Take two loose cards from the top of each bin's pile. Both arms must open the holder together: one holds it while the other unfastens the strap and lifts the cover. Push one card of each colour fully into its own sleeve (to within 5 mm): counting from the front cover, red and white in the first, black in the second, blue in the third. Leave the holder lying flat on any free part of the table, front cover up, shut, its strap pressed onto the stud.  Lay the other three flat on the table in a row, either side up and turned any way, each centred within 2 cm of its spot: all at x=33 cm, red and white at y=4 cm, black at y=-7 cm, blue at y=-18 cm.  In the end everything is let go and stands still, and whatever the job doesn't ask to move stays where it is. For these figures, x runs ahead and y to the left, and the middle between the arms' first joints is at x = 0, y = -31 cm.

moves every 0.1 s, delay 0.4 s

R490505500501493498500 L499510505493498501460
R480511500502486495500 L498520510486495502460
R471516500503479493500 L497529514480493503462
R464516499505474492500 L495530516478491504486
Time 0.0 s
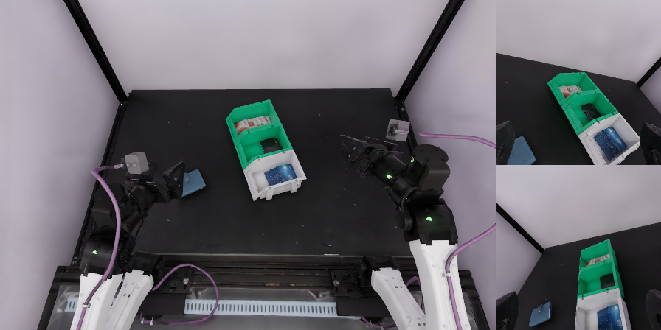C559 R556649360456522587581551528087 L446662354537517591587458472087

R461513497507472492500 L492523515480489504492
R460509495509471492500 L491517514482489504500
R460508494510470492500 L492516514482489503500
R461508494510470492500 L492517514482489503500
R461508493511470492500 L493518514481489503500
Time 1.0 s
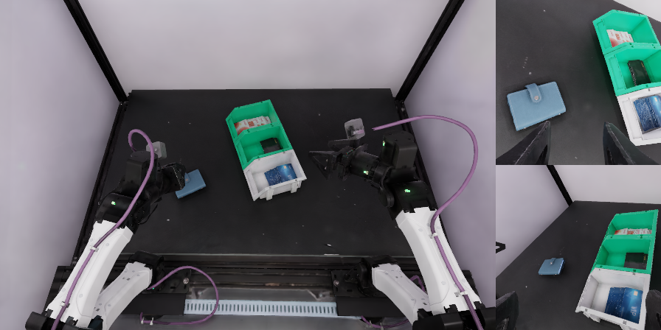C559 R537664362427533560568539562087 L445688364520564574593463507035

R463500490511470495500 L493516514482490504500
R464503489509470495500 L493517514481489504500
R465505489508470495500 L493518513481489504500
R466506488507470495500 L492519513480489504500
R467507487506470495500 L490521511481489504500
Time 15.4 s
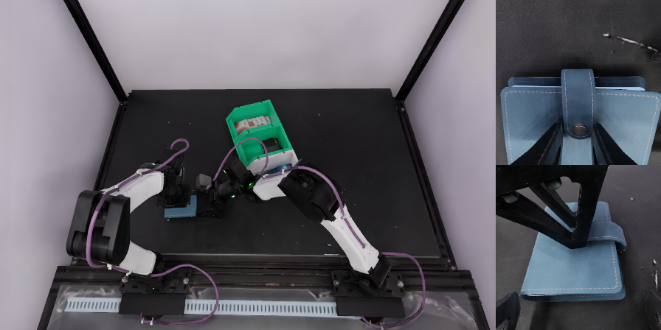C559 R449736356411544486492515599086 L437737357501599513600498508019

R507496493 L507499499500500497500
R505496494 L507499499500500497500
R502497496 L507499499500500497500
R500497498 L506499499500500497500
R499497498 L507499499500500497500
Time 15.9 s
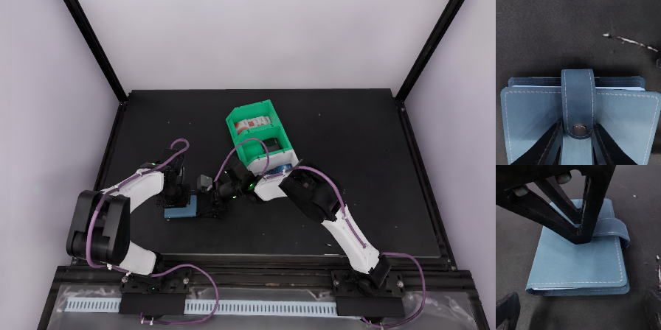C559 R450736355412545486492515599086 L437737357501599513600498508019

R499498499 L507499499500500497500
R499498500 L506499499500500497500
R499498501 L507499499500500497500
R499498501 L507499499500500497500
R499498501 L507499499500500497500
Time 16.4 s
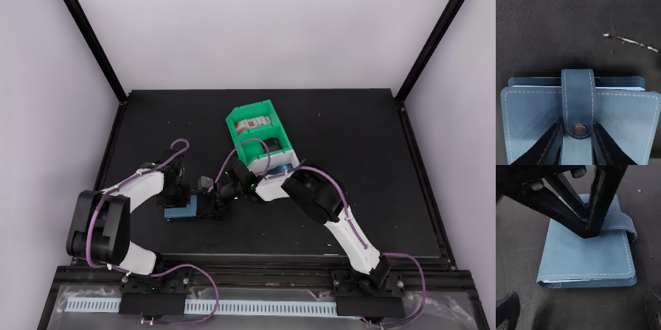C559 R452736354413547486492515599086 L437737357501599513600498508019

R499498501 L506499499500500497500
R499498501 L507499499500500497500
R499498501 L507499499500500497500
R499498501 L507499499500500497500
R499498501 L506499499500500497500
R499498501 L506499499500500497500
R499498501 L507499499500500497500
R499498501 L507499499500500497500
L506499499500500497500
L506499499500500497500
L507499499500500497500
R496500501500501501500 L507499499500500497500
R494501501500503501500 L507499499500500497500
R491503501500505501500 L507499499500500497500
R490506500499506500500 L507499499500500497500
R493507500499505499500 L506499499500500497500
R497510501498504499500 L507499499500500497500
R500511502498503498500 L507499499500500497500
R501511502498503498500 L507499499500500497500
R501512501497502498500 L507499499500500497500
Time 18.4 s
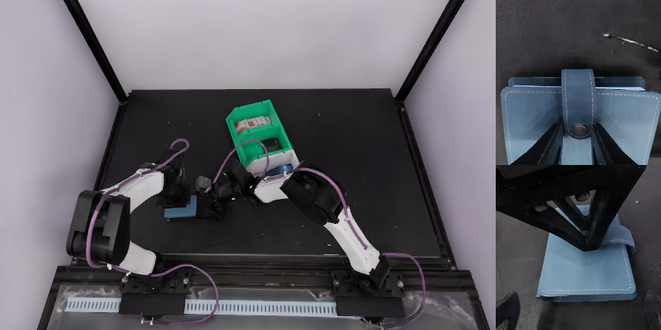C559 R449734354411545489494512599086 L437737357501599513600498509019

R501512501497502498500 L507499499500500497500
R502512500497502498500 L506499499500500497500
R502512500498501498500 L507499499500500497500
R502512499 L507499499500500497500
R502512499 L507499499500500497500
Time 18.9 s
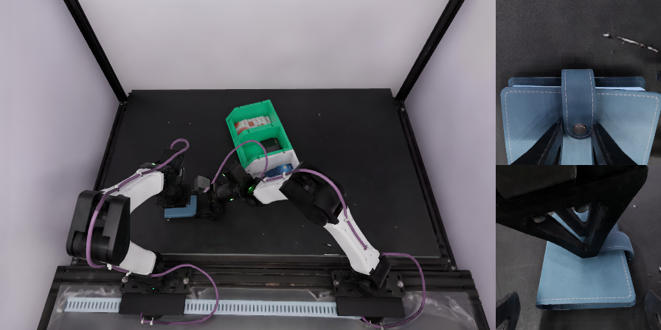C559 R448734354411544490495512599086 L437737357501599513600498509019

R502510499 L507499499500500497500
R501505499 L507499499500500497500
L507499499500500497500
L507499499500500497500
R498502499 L506499499500500497500
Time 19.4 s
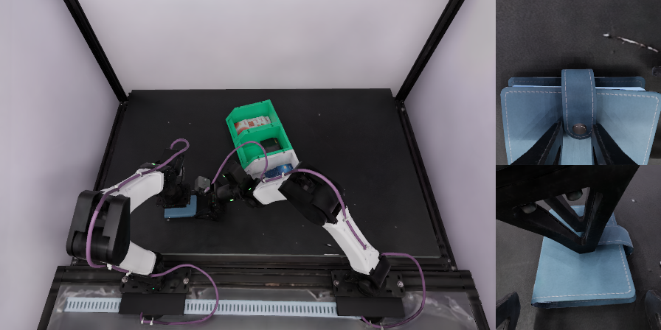C559 R448736354411545491497514599086 L437737357501599513600498509019

R495502499 L507499499500500497500
R493503499 L507499499500500497500
R492505499 L507499499500500497500
R493508499 L507499499500500497500
R495508499 L507499499500500497500
R497508499 L506499499500500497500
R499507498498500497478 L506499499500500497500
R500507498498500497478 L507499499500500497500
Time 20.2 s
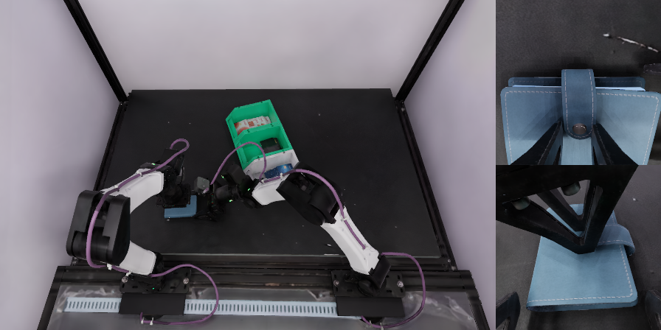C559 R447737355411545491497513599086 L437737357501599513600498509019

R500507498498500497485 L507499499500500497500
R500507498498501497489 L507499499500500497500
R500507499498501497489 L506499498500500497500
R500508499498501497489 L507499498500500497500
R500507499498501497490 L506499499500500497500
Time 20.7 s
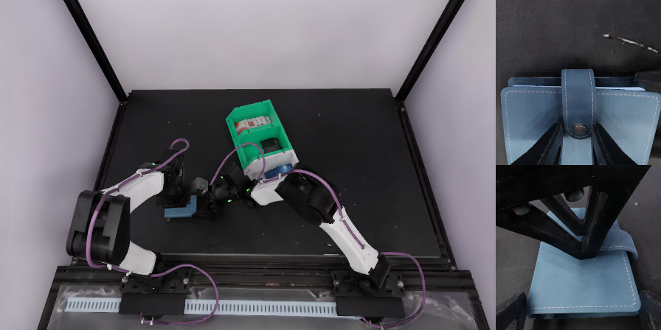C559 R446737354410543490495512599075 L437737357501599513600498509019

R500508499498501497490 L506499498500500497500
R500507499498501497490 L507499498500500497500
R500507499498501497490 L506499499500500497500
R500507499498501497490 L507499499500500497500
R500507499498501497490 L507499498500500497500
R500507499498501497490 L506499498500500497500
R500507499498501497490 L506499499500500497500
R500507499498501497490 L504498499494500496500
R500507499498501497490 L501497500488500496500
R500507499498501497490 L501496500483500496500
R500507499498501497490 L502495500480501495500
R500507498498501497490 L502494500480500495500
R500507498499501497490 L502493500480500495500
R500507499 L503493500479500496500
R500507499 L503493500479500496500
R500507499 L502493501480500496500
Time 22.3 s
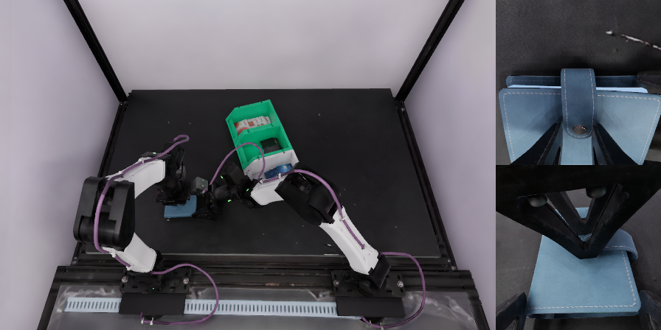C559 R446736355411544490496513599075 L437737357502600498600498509019

R500507498 L502493501480499496500
R500507498 L503493501480499495500
R500507499 L503494502480499496500
R500507499 L503495501486499496500
R500507499 L503496500491499497500
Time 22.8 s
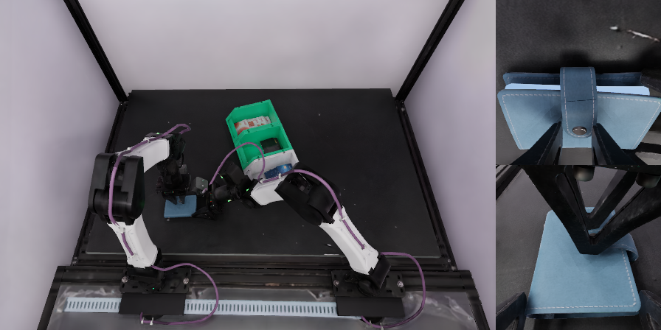C559 R446736355411544490496513599075 L437736357503596473600499509019

R500507498 L503498500496498497500
R500507498 L503498502498498497500
R500507499 L503499502498498497500
R500507499 L503499502498498497500
R500507498 L503498502498498497500
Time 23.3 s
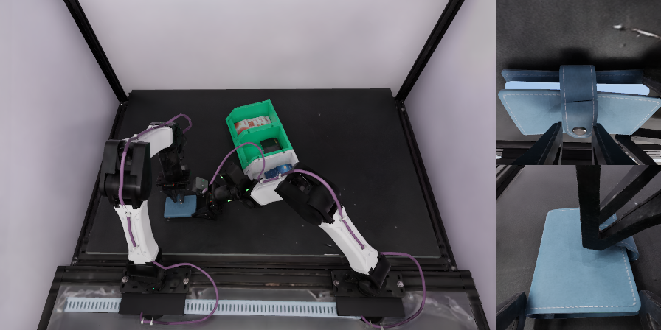C559 R446736355411544490496513599075 L437735357504590457600500509019

R500507498 L503499502498498497500
R501507499499501497509 L503498502498498497532
R500507499 L503498502498498497532
R501507498 L502497502498499497522
R502507499 L499493501
R503507498 L497491501
R503507498 L497493497
R503507498 L498494494
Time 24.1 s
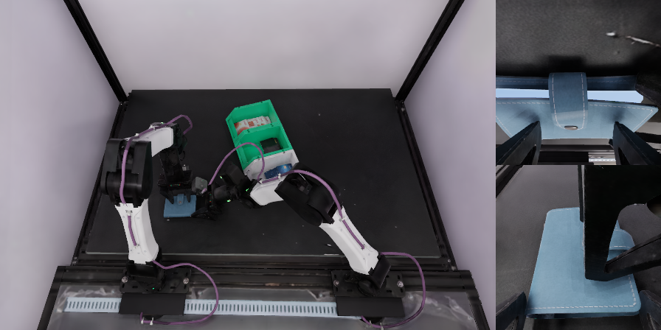C559 R446737355411544491496513599076 L438736357507589455599497511050

R502507498 L498496494
R502506498 L498497496
R502506498 L495496499507499497531
R502506498 L492494501514498494531
R503506498 L490493501520497490519
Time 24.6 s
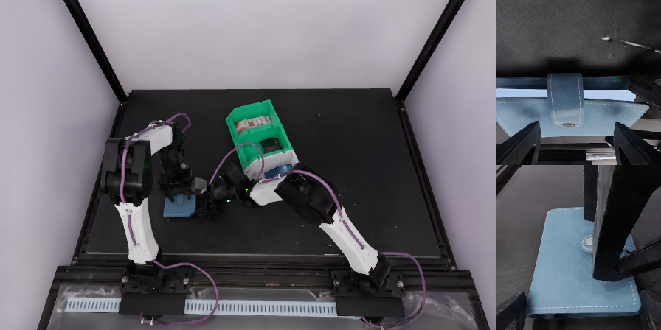C559 R445737355411544491497513599076 L438735358509589455599496511050

R502506498 L496492504524498487500
R502506498 L496495508526498486500
R502506498 L495499510526498486500
R502506498 L495501511526498485500
R502506498 L496500513527499485500
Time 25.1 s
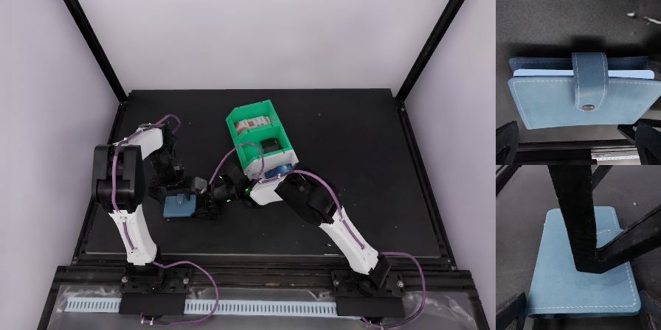C559 R445737355411544491497513599076 L434732356514592463599491513080

R502506498 L498503514524500487500
R502506498 L500506514521501490500
R502506498 L504510514515502493500
R502506498 L506512512511502496500
R502506498 L506512511508501497500
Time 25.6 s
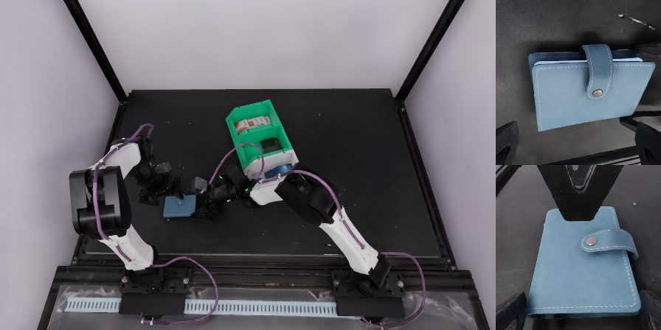C559 R445737355411544491497513599076 L431729356530595488595472514080

R502506498 L505513509507501498500
R502506498 L505512508505501498500
R502506498 L505511507505501498500
R502506498 L505509506504501498500
R502506498 L505509505503501498500
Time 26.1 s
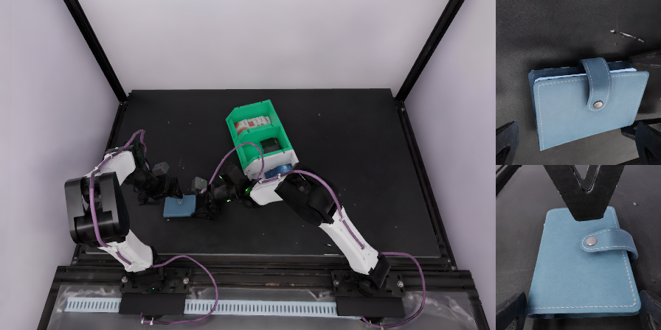C559 R445737355411544491497513599076 L431731358536593498593465510080

R502506498 L505508504503501498500
R502506498 L505508503503500498500
R502506498 L504507503
R502506498 L503504503
R502506498 L501502504
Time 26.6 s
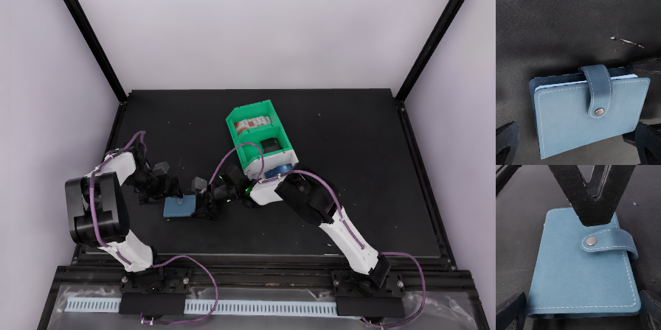C559 R445737355411544491497513599076 L431732359536593501593465509080

R502506498 L501500503
R502506498
R502506498
R502506498 L500500498
R502506498
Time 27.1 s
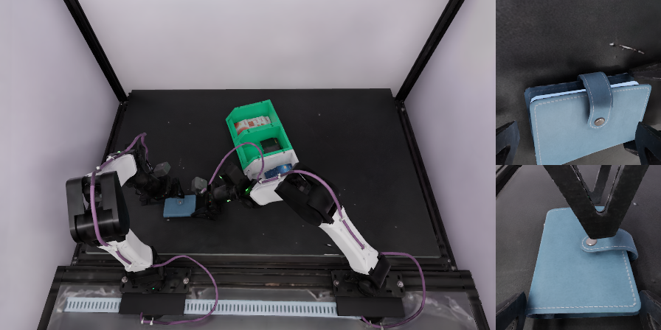C559 R445737355411544491497513599076 L431734360537593503592463508080

R502506498
R502506498
R502506498
R502506498
R502506498
R502506498
R502506498
R502506498
R502506498
R502506498
R502506498
R502506498
R502506498
R502506498
R502506498 L502500502500501500500
R502506498 L505500504
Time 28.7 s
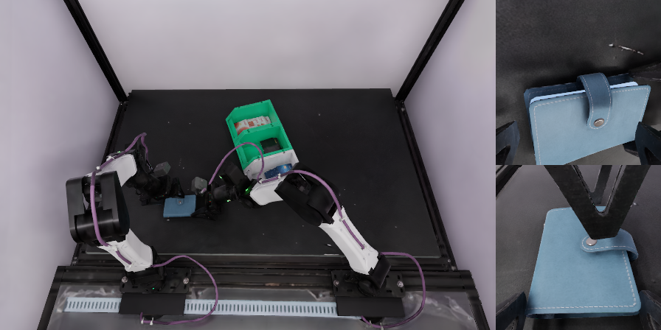C559 R445737355411544491497513599076 L432734360537593503592463508080

R502506498 L505500504
R502506498 L506500506500501500500
R502506498 L505499508501501500500
R502506498 L504499509
R502506498 L502497510
R502506498 L502496510
R502506498 L501496511
R503506498 L501496510
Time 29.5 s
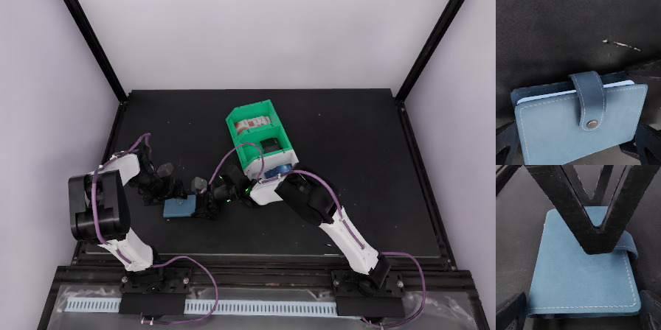C559 R445737355411544491497513599076 L434735359537593500592463508080

R502506498 L501496510
R502506498 L501495511
R502506498 L501495510503501500500
R502506498 L501495510503501500500
R503506498 L501496509504501500500
R503506497 L501497506503501499500
R503506497 L502498504
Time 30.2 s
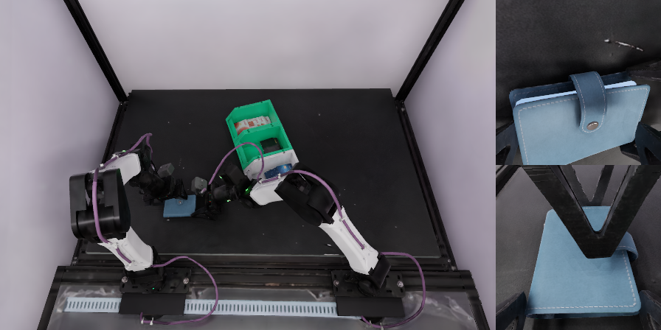C559 R445737355411544491497513599076 L434735359537593499593463508080

R503506497 L502498504
R503506497 L502498504
R503506497 L501498504
R503506497 L501498504
R503506497 L501499503
R503506497 L502499503
R503506497 L501499503
R503506497 L501499503
R503506497 L502499503
R503506497 L502499502
R503506497 L502499502
R503506497 L501499501
R503506497
R503506497 L501495499
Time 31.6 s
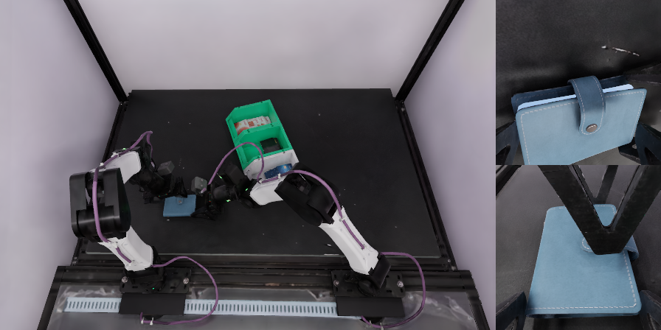C559 R445737355411544491497513599076 L434734360536593500593464507081

R503506498 L502492498
R503506497 L502486497
R503506497 L501481495
R503506497 L502475491
R503507497 L502472485
R503507497 L502474476497499500500
R503507496 L501476469495499500500
R503507496 L500483464492499501500
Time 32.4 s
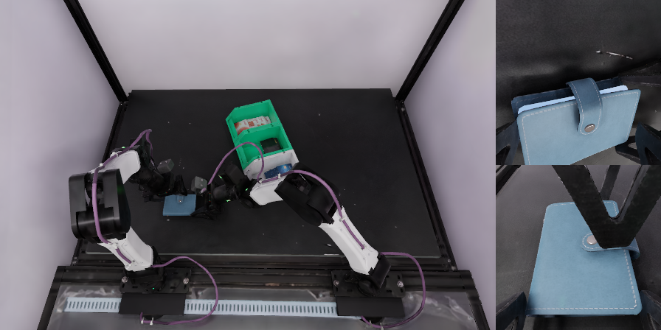C559 R445736355411544492497513599076 L434732362537593502593463506081

R503507496 L496492461490499503500
R503507496 L492501461488498505500
R503507496 L490505462487498506500
R503506496 L490509463486498507500
R502505496 L487511463486498507500
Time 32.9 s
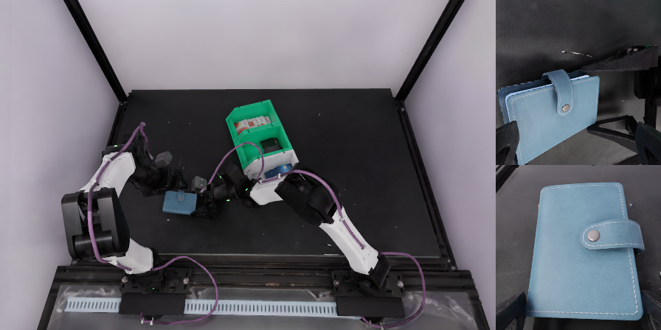C559 R445736356411544493498512599076 L437720362542590511591458501081

R502505496 L485513463486498507500
R502505496 L483513463486498507500
R502505497 L482514464486498507500
R502505496 L484515465485497507500
R502505496 L486516466485498507500
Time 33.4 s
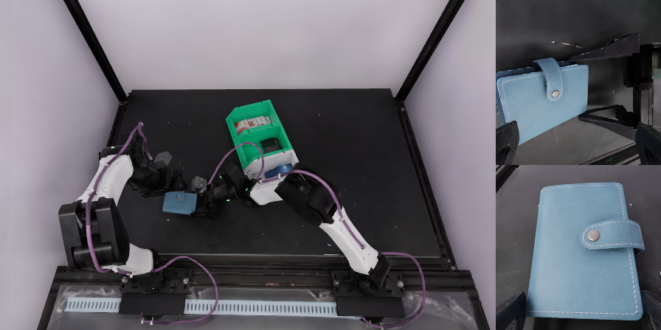C559 R445736356411544493498512599076 L438717359543589512590457500081

R502505497 L488516467486497507500
R502505496 L487516468486497507500
R502505496 L487516469486497507500
R502505497 L488514472487497507500
R502505496 L488511479490499507500
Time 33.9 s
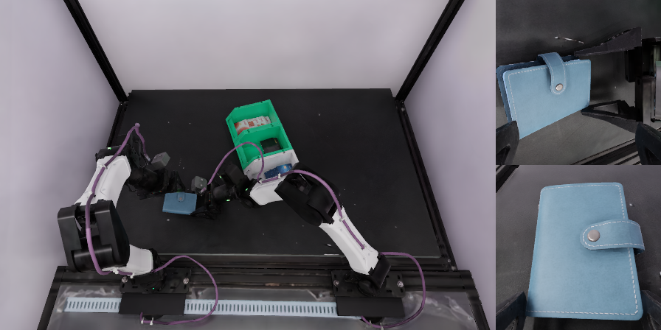C559 R445736356411544493498512599076 L436716358543589512590457499081

R502505497 L490508486493499507500
R502505496 L491505493496500506500
R502505497 L494503497498500505500
R502505496 L497501500
R502505496
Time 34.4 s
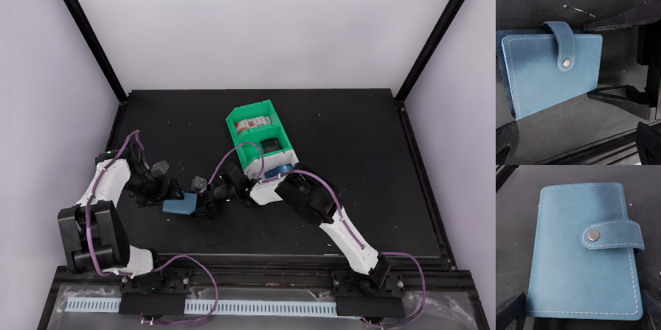C559 R445736356411544493498512599076 L435719351542591504591458505081

R502505496
R502505497 L501499502
R502505497 L502499502
R502505497 L502499502
R502505496 L502499502
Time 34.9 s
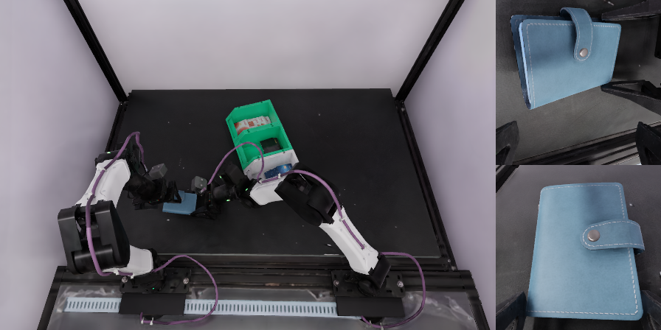C559 R445736356411544493498512599076 L433720349537593501593463506081

R502505496 L501499502
R502505496 L501499502
R502505496 L501499502
R502505496 L501499502
R502505497 L501499502
R502505497 L501499502
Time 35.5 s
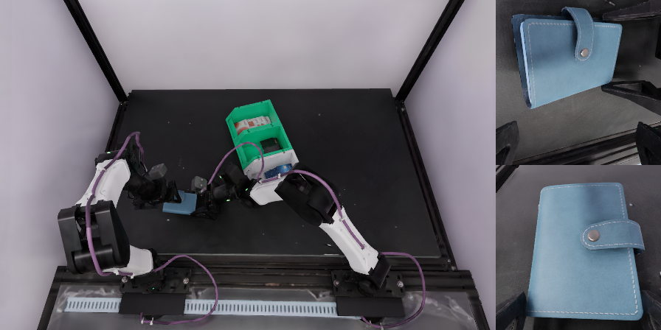C559 R445736356411544493498512599076 L433720349536593501593464507081

R502505496 L501499502
R502505496 L501499502
R502505496499499499514 L502501507504499507460
R502505496499499499507 L504503512507499514460
R502505497 L505506515509498521469
R503505499 L501510516509496525493
R503504498 L496516516507493523494
R503505498 L493518516506492520500
R503504498 L490516514505492515500
R503505498 L491517512503494511500
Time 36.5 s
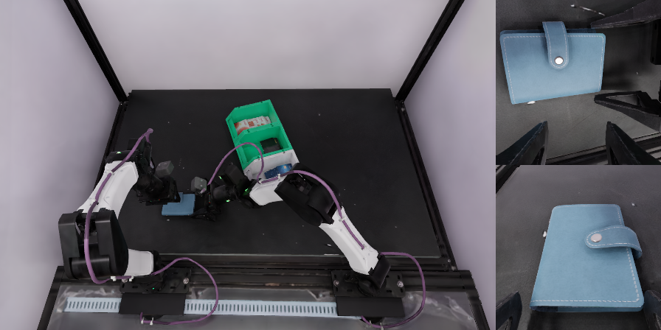C559 R445737355411544492497512599083 L437720352527596506596473502037

R503504498 L492517509501495508500
R503505498 L494518507500497506500
R503504498 L495517506500498505500
R503504498 L495516506500498504500
R503504498 L496515505500499504500
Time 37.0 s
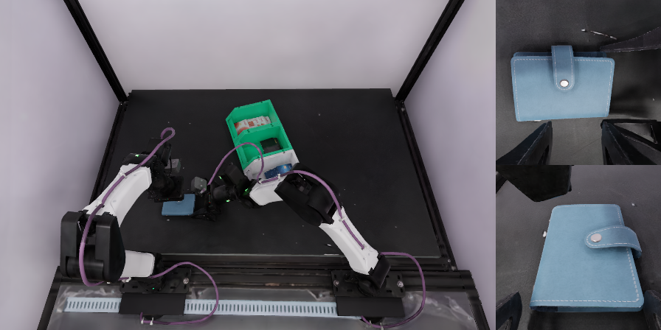C559 R445737355411544492497512599083 L438723356511598513599488504033

R503505498 L495513503499499504500
R503505498 L495511501499499504500
R502504498 L494509500499499504500
R502503498 L494509500499499504500
R502503498498499499481 L494509499499499504500
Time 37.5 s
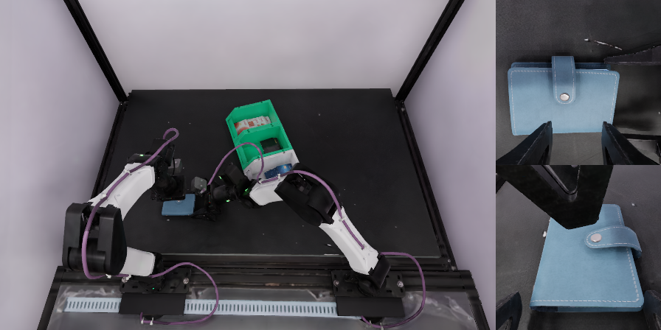C559 R445737355411544492497512599083 L438727358510599514599490506033

R502503498498500499481 L494509499499499504500
R502503498498499499487 L495507499499499503500
R502503497498499499489 L496504500
R502503497498499499489 L498501501
R502503497498499499489
